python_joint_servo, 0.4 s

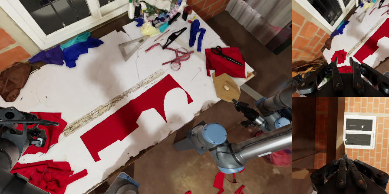R joints -188 -134 -117 -106 160 89, 67 -691 10, 98 20 -1, 0 6 100, 3. L joints -72 -60 -83 -91 80 63, 373 275 622, 59 1 -81, -60 -66 -45, 45. Camera 102 30 1112, 28 -19 -94, -56 -83 0
right.servo_j([-3.287, -2.337, -2.046, -1.846, 2.789, 1.549])
right.gripper.move(0.003)
left.servo_j([-1.251, -1.048, -1.454, -1.596, 1.398, 1.096])
left.gripper.move(0.045)

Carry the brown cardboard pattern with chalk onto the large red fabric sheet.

right.servo_j([-3.353, -2.339, -2.036, -1.861, 2.724, 1.538])
right.gripper.move(0.000)
